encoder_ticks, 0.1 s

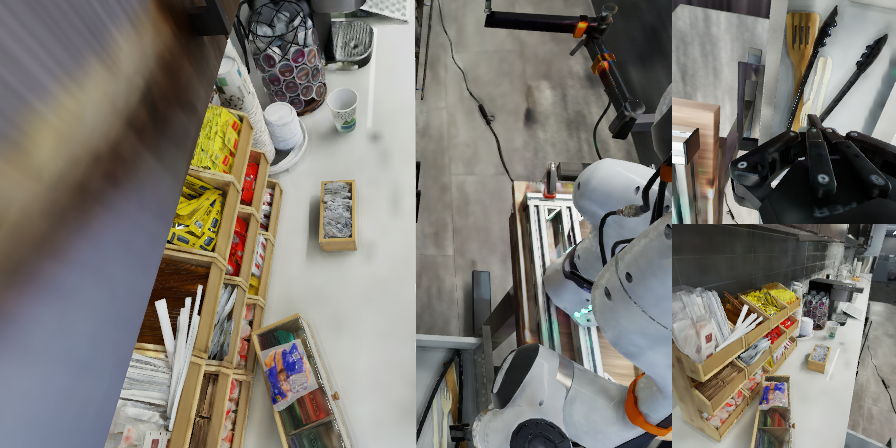R joints 61 8 -6 -154 -11 160 146, 225 330 22, 3 -5 -100, 98 18 2, 0. Camera 393 352 932, 17 -44 -88, -98 -14 -12
2743,2144,1985,292,1918,3873,3705,0

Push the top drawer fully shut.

2793,2165,2011,339,1865,3801,3673,0
